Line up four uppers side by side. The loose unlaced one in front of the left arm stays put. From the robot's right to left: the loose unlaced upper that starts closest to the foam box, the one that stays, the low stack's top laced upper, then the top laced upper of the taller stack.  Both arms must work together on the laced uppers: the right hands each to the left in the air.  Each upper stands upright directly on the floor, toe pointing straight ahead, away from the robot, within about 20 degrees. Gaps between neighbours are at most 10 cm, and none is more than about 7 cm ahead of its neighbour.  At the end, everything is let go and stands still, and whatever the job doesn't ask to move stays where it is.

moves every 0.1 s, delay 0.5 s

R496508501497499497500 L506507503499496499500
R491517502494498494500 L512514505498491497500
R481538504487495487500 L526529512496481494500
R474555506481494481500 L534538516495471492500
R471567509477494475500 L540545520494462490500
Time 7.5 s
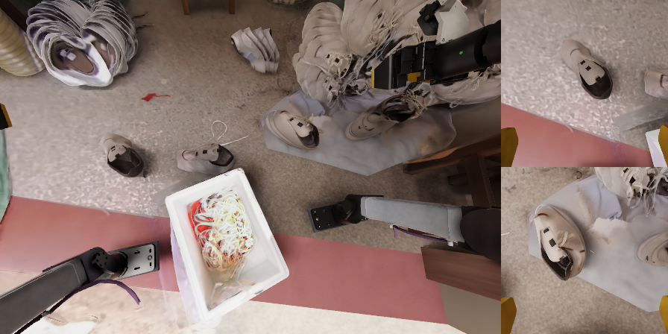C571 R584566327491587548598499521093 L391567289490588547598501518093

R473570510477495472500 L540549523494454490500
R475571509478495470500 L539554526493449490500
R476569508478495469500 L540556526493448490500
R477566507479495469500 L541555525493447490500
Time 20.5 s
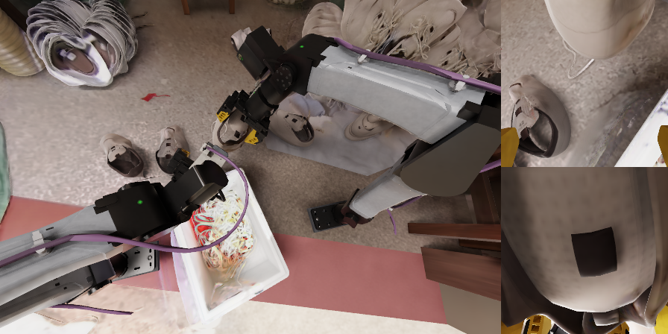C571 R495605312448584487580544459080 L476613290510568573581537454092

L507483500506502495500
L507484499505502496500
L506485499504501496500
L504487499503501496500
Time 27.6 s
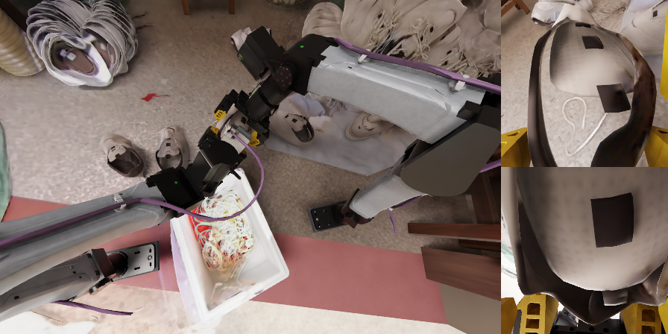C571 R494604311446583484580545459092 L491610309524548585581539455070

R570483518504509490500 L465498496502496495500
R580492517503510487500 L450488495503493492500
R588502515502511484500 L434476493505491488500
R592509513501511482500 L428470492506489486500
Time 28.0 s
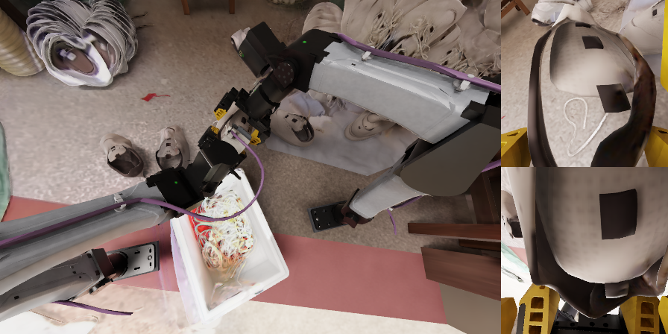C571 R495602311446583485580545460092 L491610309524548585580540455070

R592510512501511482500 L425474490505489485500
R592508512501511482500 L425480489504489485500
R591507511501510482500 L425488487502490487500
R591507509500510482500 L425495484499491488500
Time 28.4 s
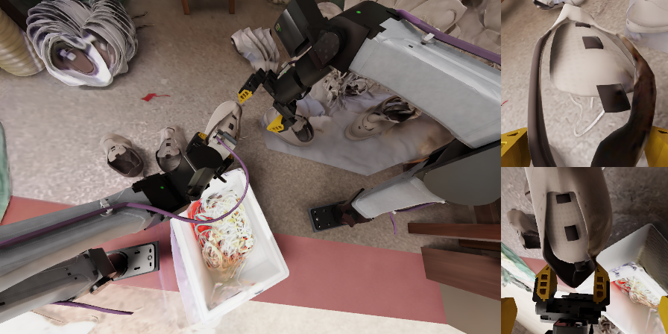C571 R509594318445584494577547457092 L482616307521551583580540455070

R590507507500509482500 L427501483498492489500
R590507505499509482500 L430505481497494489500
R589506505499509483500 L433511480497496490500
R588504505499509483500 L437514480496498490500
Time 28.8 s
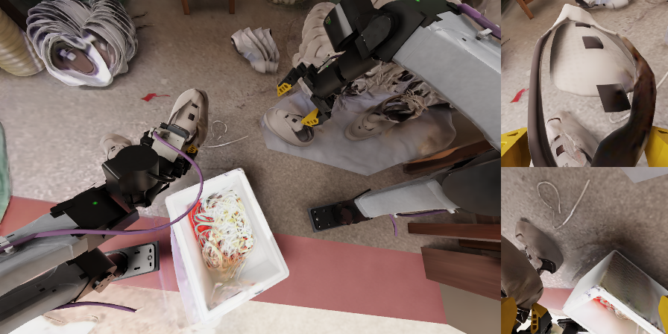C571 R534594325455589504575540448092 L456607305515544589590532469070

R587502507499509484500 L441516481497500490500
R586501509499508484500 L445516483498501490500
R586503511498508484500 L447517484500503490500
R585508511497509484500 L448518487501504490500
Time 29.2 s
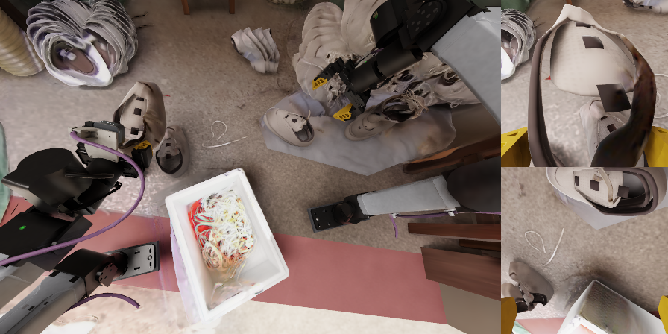C571 R563594333469594514572533439092 L424603302502540592598519490070

R585509511496509485500 L447516490503504490500
R586507512497510485500 L444506495507503493500
R587506514498510485500 L440495499510502497500
R587506514498510485500 L436490502512501500500
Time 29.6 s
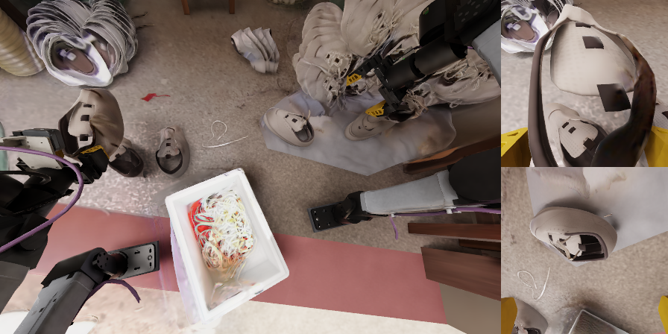C571 R589592338482596523567529432092 L396606296491543590600508506070

R584506514499510486500 L442498501510501501500
R582506514499510486500 L450507500508501501500
R566507510498509488500 L464517501507502502500
R553507506498507490500 L472523502507503502500
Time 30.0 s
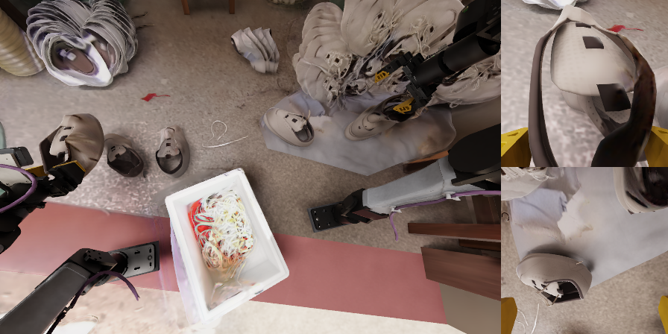C571 R614593343496597525562522425092 L375620289492552585598490516070

R533507501497505493500 L483529504506503503500
R523507498496504495500 L488532505506503505500
R518507497496503496500 L493533505506504506500
R516508497496503497500 L496535504506504506500
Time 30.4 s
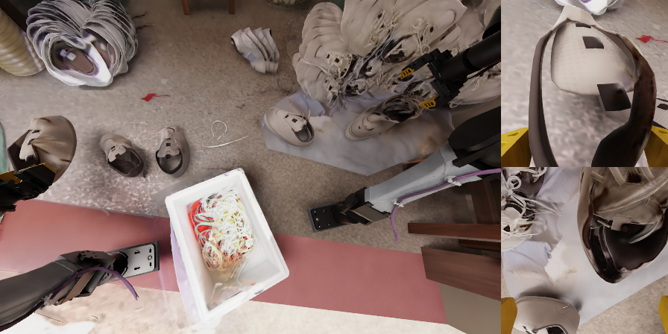C571 R637593348509596528556518419092 L355625288489549587596484522070

R515510495495503497500 L499533503506504506500
R515510495495503498500 L500530503506503506500
R513509495496503498500 L500521503506503506500
R508505496497502499500 L500515503506503506500
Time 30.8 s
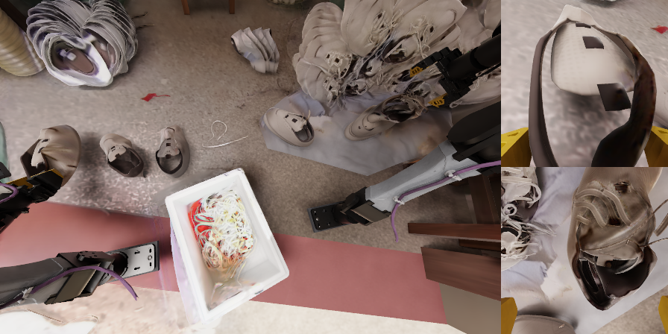C571 R644592350514595529555517418092 L350637287489549587595480523070

R503501497 L500506503505503505500
L500505502504502503500
L501503501502502502500
R498502499 L501503500
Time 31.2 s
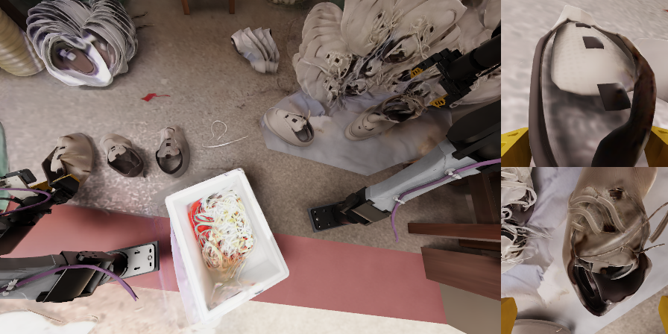C571 R646593350515595527555515417092 L349652287490548587596481522070

R498502499 L502502500
R498501499 L503502500
R498501499 L503502499
L503502499
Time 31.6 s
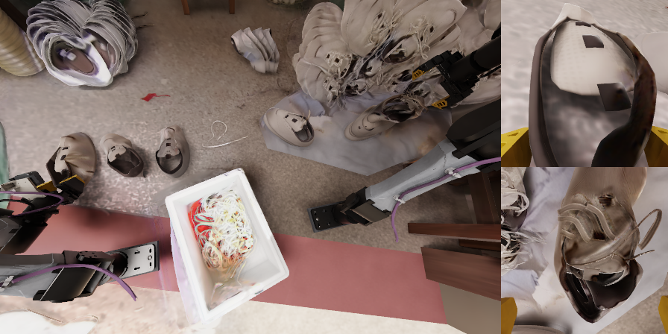C571 R648594350517595525553512416092 L348656288489545589597484520070

L503502499
L503502499
L503502500
L503502500
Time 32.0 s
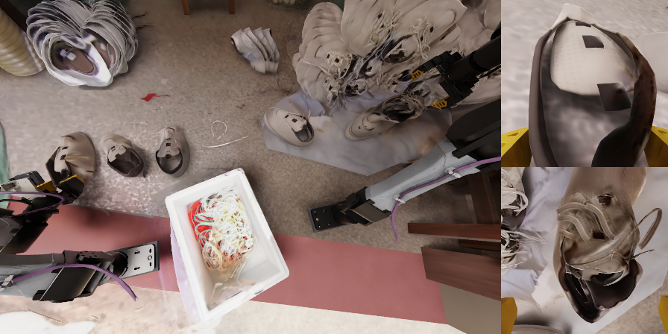C571 R648594349517595525553512416092 L348656288488544589597485520070

L503501500
L503501500
L503502500
L503502500
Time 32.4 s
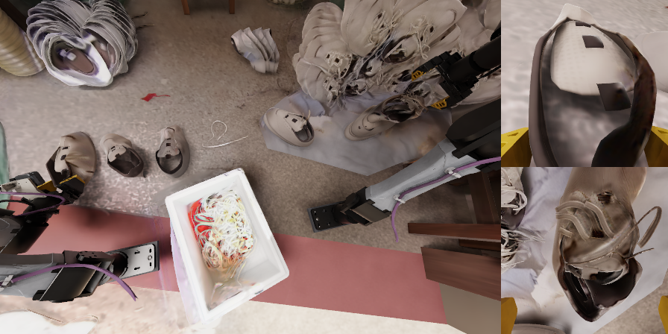C571 R648595349517596524553512416092 L348656288489543589597486519070

L502501500
L502501500
L502501500
L502501500
L502501500
L502501500
L502501500
L502501499
L502501500
L502501500
L502501500
R505505500501500500500 L502501499500500498524
R511510501 L501501499500500499524
R517522503502501500500 L500500500500500500515
R522534506 L498499500
R519542509 L497497497
R515542513 L498495494
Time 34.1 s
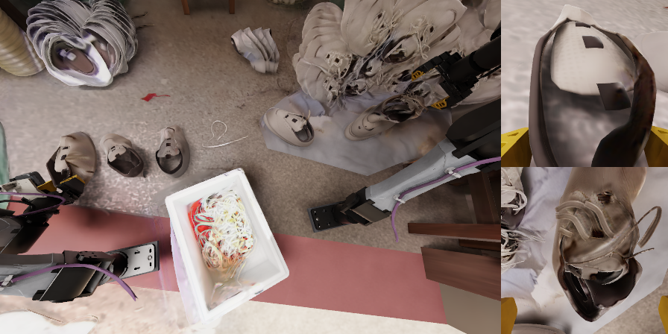C571 R648595349517596524553512416092 L348656288489543590597486519074

R511535514503499499500 L499490487
R509529513503500499500 L500484480
R509524512 L501472474
R507523509502500500500 L500460473500501505500
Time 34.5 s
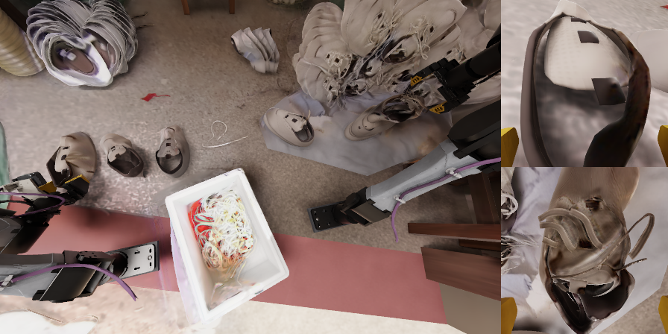C571 R652600348517596523552511415092 L349657288491544590597483518092

R505521506 L501449476498502504500
R504520503 L505445478496503502500
R503517501 L509442484492504499500
R503516499 L509440489489504496500
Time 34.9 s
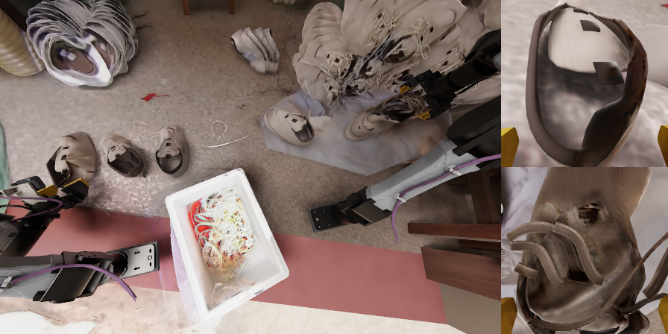C571 R654610350517596523552511415092 L350656284491545589596481520092

R502513499 L507450493489503496500
R502511499 L508465493489501495500
R502509500499500500500 L511488493490500494500
R502506501 L508499493492499495500
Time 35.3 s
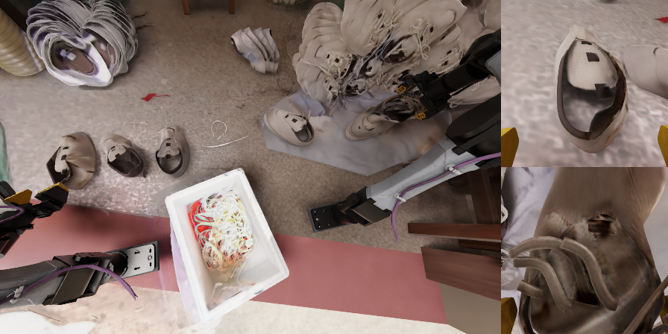C571 R655612353517595526552514416092 L348642278488544589597486520092

R502506501499500499494 L503499494494499500500
R502506501499500499494 L498495496495499504500
R502507501499500499489 L495493497496499506500
R503506500499500499489 L494492498497499506500
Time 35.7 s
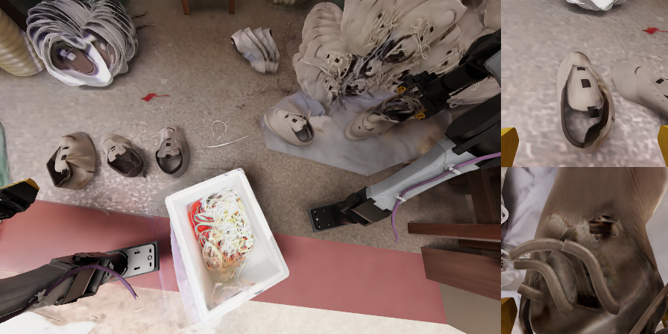C571 R655613353517595526552514416092 L347623276491548587598487517092

R503506500499500499489 L493492499498500506500
R503506500499500499489 L494494500499500504500
R503506500499500499489 L497497500
R503506500499500499494
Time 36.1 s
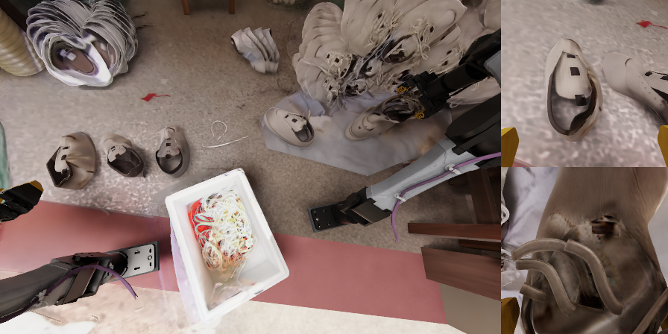C571 R655613353516595526552514416088 L351625275495553584596479518092

R502506500499500499494
R502506500499500499494
R502506500499500499504
R503505499
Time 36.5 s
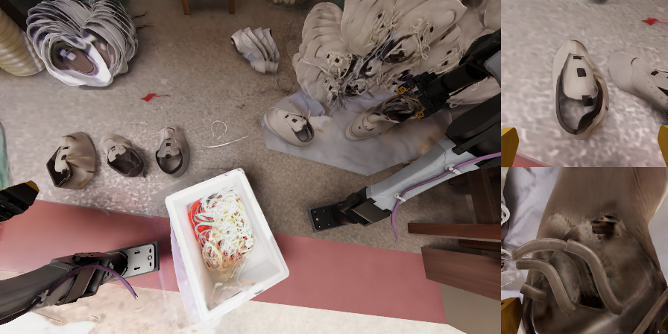C571 R655613353516595526552514416084 L349623274492555583597484519092

R503505499
R502506500
R502506500
R502505500
R503505499
R503502499
R502499499
R502489500
R502480500500500498500
R502466499
R502453498501501497500
R501438498503501495500
R499431497504501495500
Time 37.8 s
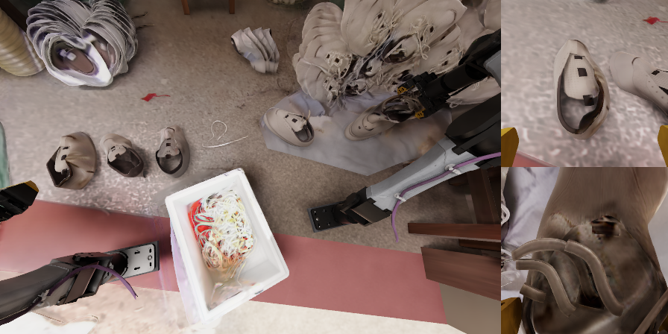C571 R655613353516595526552514416084 L349623274492555583597485519092

R490435494504501495500
R481442492504500496500
R457460485502498499500
R437465481504496500500
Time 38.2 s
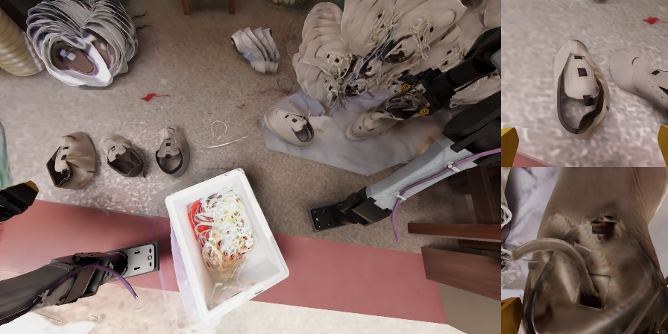C571 R656608354517595525553513416084 L349623274492555583597485519092

R421464478507495499500 L509498503499502502500
R417458480513496497500 L517496506499503504500
R421459486516496496500 L538493512497506509500
R423466487516497497500 L555494516495507513500
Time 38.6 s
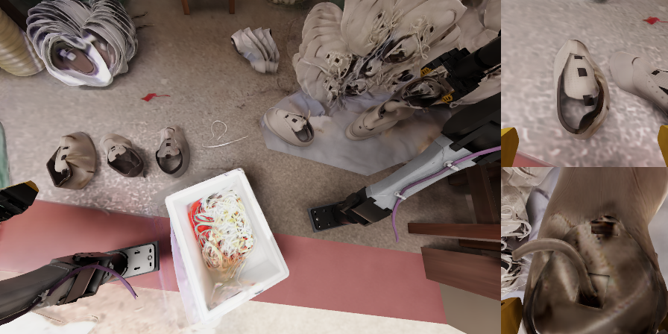C571 R657594355522593528554512417084 L349623274492555583597485519092

R425472488515498498500 L565494518494508516500
R425476487514499499500 L563492518494507518500
R426477486514499500500 L560494515495505518500
R427478484514499501500 L559497513496502516500
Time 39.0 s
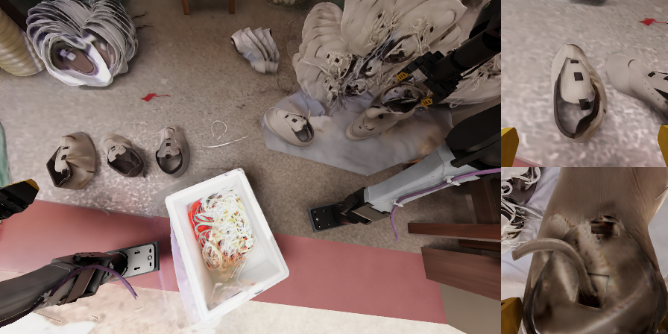C571 R632594348518595526562510422084 L352621276493554584598488516092

R428480483512500503500 L559500509497499514500
R429482483511500504500 L557502506498497512500
R429485483510500505500 L554504503499494511495
R430488481509500506500 L550505502499491510495
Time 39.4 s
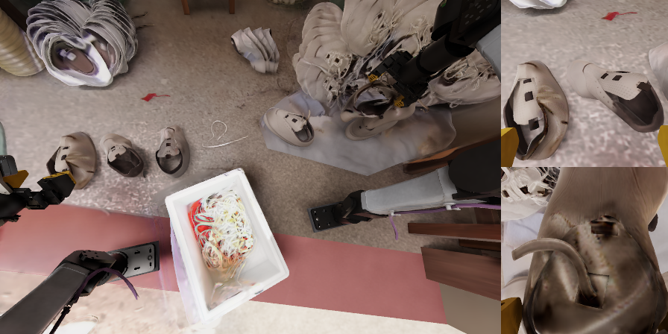C571 R609593345517593532569512428084 L374616283498556583600503501092

R431489481508500508500 L547504502501489510495
R432491482506500509500 L543501504504487511500
R431495483504500510500 L540497507507485511500
R430500484502499510500 L541489513512485511500
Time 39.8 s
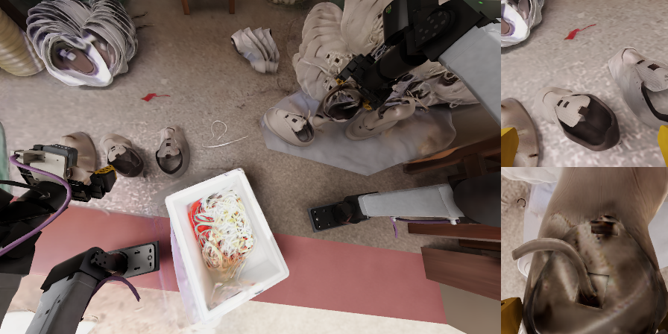C571 R580593341513592537577515437084 L405610289504553585595523481091

R427500487501498511500 L546476519518486508494
R425496489502498513500 L554464523523488504494
R423493490501498514500 L560462523524490501494
R421494487500497515500 L564463521523492500500
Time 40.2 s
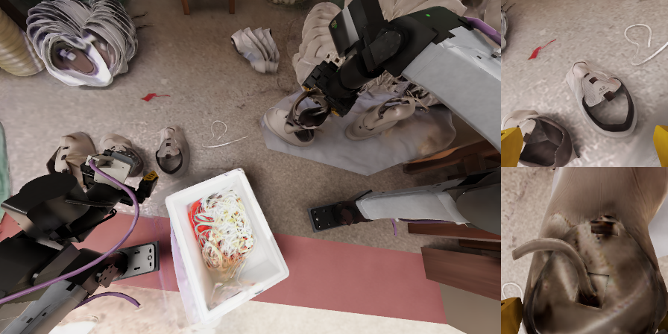C571 R558595336506591540581519444083 L430611287511554583590531468086

R422494486499496515500 L563466519521493499500
R425495484497495515500 L561470517519494499500
R440491487497497514500 L546474514517494499500
R453487489497498513500 L533479512514494499500
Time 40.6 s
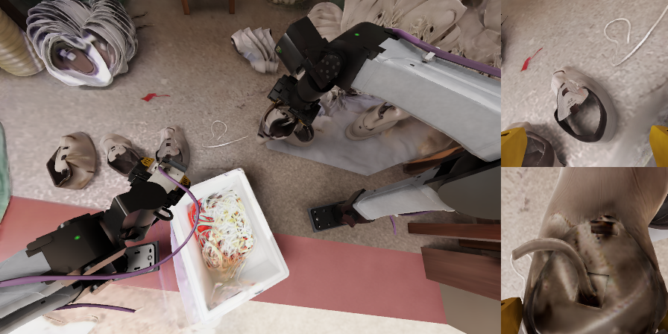C571 R532602330499593537585520451083 L453615287505555584580548464080

R472483492498500511500 L514483510511493499500
R483480493499501510500 L504487509509493499500
R489480494499501509500 L498490507508493499500
R490480494499501508500 L498492507507494499500
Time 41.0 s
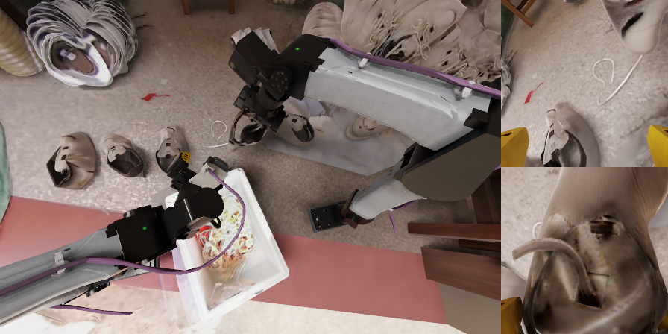C571 R509607327491593534587524458083 L476610290507544590576556467078

R491480494499501508500 L498492506507494499500
R491480494500501507500 L498493506507494499500
R493482494500501506500 L498494505506495500500
R496485494500500505500 L498494504504496499500
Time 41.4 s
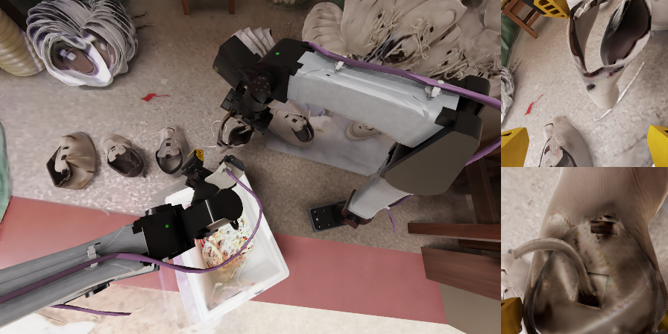C571 R502609326487593533587527459083 L482607291507539592576557470078

R500488496500500503500 L498495502503497499500
R502489498 L499496501
R503490499
R503491499
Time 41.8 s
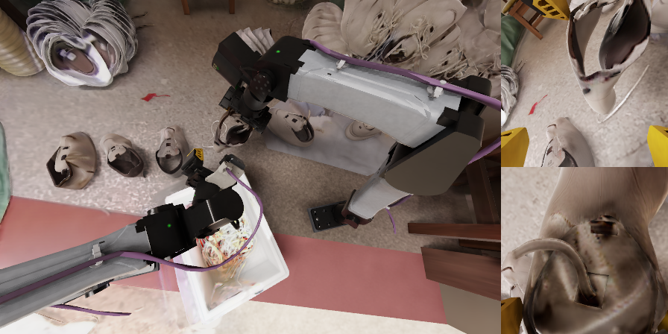C571 R500607326484593533586530458083 L482607292505537593577558473078

R503495499
R502499500 L501502500
R502502500 L501502500
R501502501 L501502499
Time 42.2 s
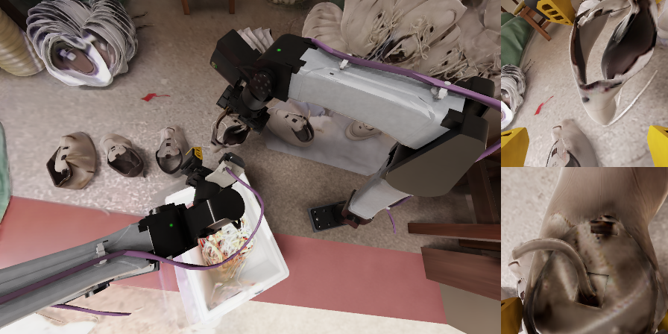C571 R499606325481593532585532457083 L482605293502533594578558478078

R501502501
R500502501
R500502501
R500502501
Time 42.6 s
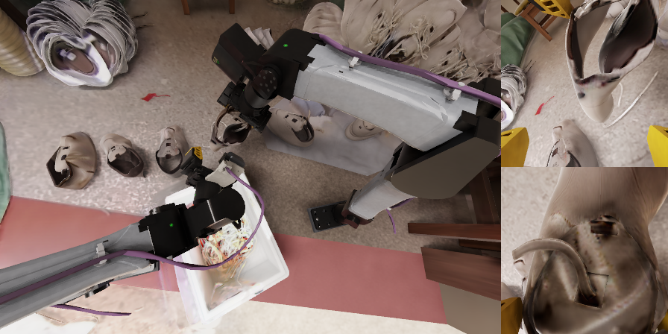C571 R499603325480592533584533458083 L482605293502533594579558478078

R500502501
R500502501
R500502501
R500502501
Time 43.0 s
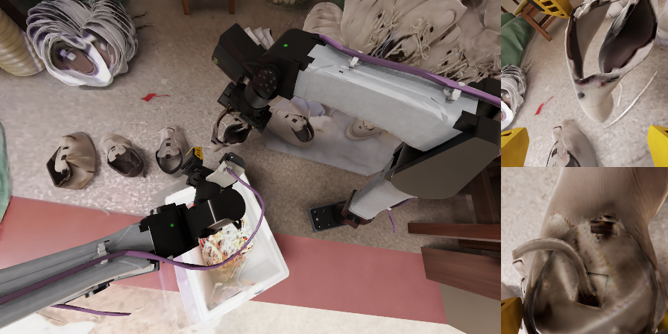C571 R500603325480592533584533458083 L482605293502533594578558478078

R500502501
R500502501
L500504501497499500500
L500507501494498500500
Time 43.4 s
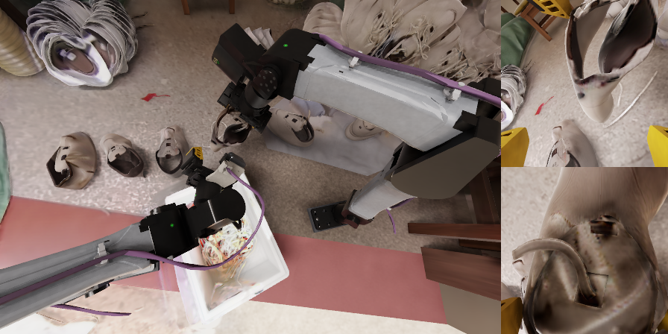C571 R500603325480592533584533458083 L482605293502533594578558478078

R500502501 L502509506491497498500
L503511511489497497500
L503515522491498497500
L500519532493498498500
L497522536495499499500
L499518536
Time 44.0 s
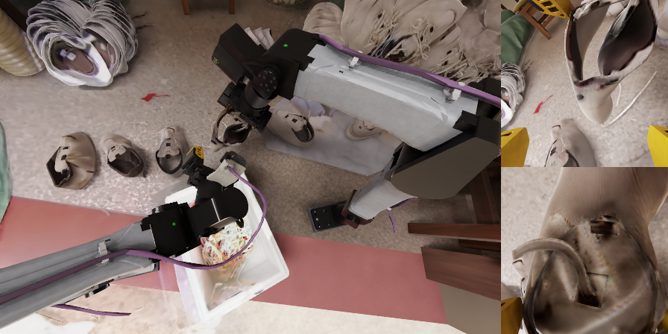C571 R500603325480592533584533458083 L483605293501535594579557478078

L502511530500502498500
L504505526501502497500
L505502519501502498500
L504500516501502498500
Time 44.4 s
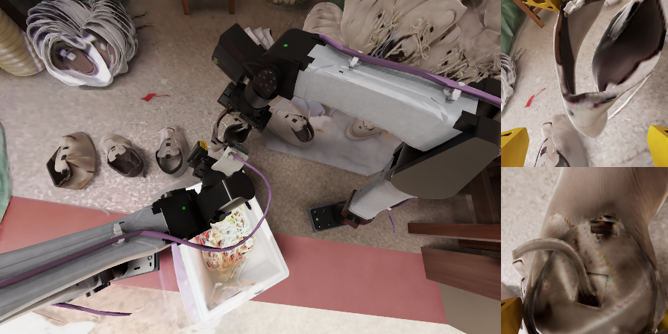C571 R500603325480592533584533458083 L483609300498542591581554477078

L502499511
L501499509
L501498506
L500499505
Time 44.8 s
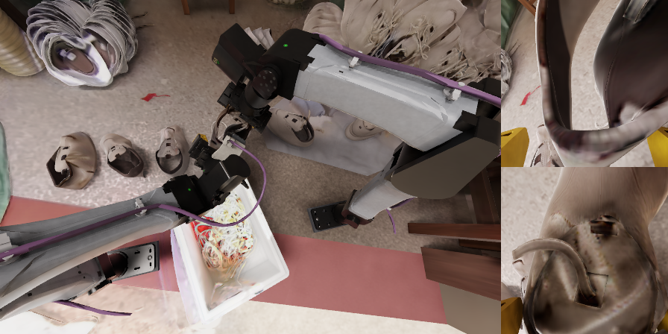C571 R500603325480592533584533458083 L482614307496545589581554477078

L500499504
L500499503
L500499503501502499494
L500499503501501499494
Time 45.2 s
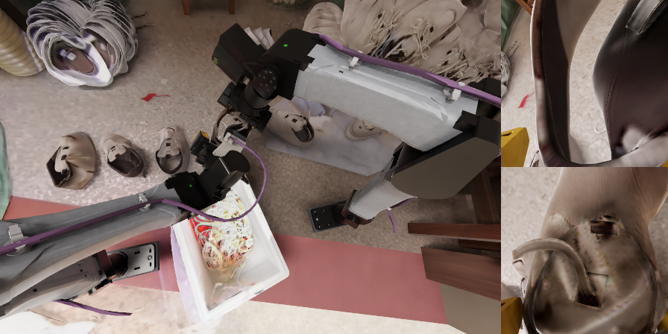C571 R500603325480592533584533458083 L483615309497544590581553476078

L500499503501501499489
L499499503501501499489
L499499503501502499489
L499500503500501499489
L498501502500501500489
L497502500499500500489
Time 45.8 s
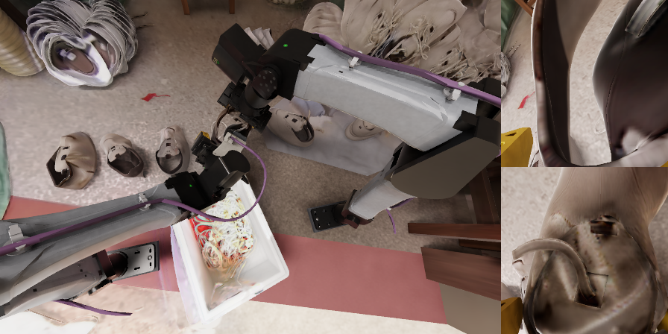C571 R500604325480592533584533458083 L483615309497544590581553476070

L498502499499500500489
L498502499499500500489
L499501499500500499489
L499501499500500499489
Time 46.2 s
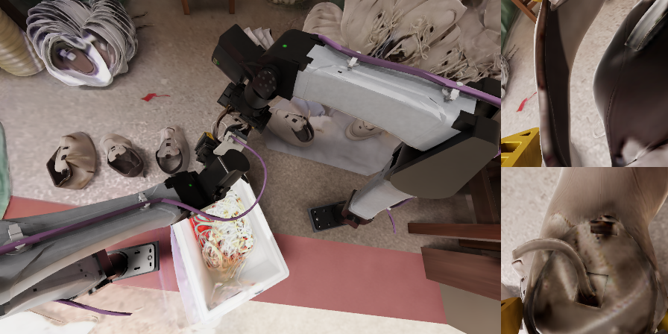C571 R500604325481593533584533458083 L483614310499543590582552476053

R500500499500500500504 L499500499500500500494
L499500499500500500494
L499500499500500500494
L499500499500500500504
